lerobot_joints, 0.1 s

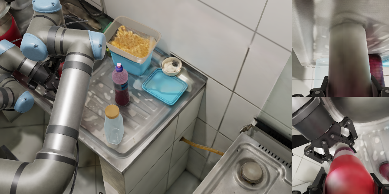R joints 124 -83 72 -78 -90 -41, 372 157 337, 0 0 -100, 96 -27 0, 64. L joints 89 -101 144 -167 -146 231, 372 154 188, 30 -82 -50, 94 34 1, 60. Camera -10 -562 1355, 40 36 -84, 67 -74 0
{"right_j1.pos": 123.9, "right_j2.pos": -82.9, "right_j3.pos": 72.0, "right_j4.pos": -77.7, "right_j5.pos": -90.3, "right_j6.pos": -41.0, "right_grip.pos": 73, "left_j1.pos": 88.5, "left_j2.pos": -100.5, "left_j3.pos": 143.9, "left_j4.pos": -166.7, "left_j5.pos": -145.6, "left_j6.pos": 231.1, "left_grip.pos": 69}

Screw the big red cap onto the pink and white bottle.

{"right_j1.pos": 123.9, "right_j2.pos": -83.0, "right_j3.pos": 73.1, "right_j4.pos": -78.6, "right_j5.pos": -90.3, "right_j6.pos": -41.1, "right_grip.pos": 27, "left_j1.pos": 88.5, "left_j2.pos": -100.5, "left_j3.pos": 143.9, "left_j4.pos": -166.7, "left_j5.pos": -145.6, "left_j6.pos": 231.1, "left_grip.pos": 23}
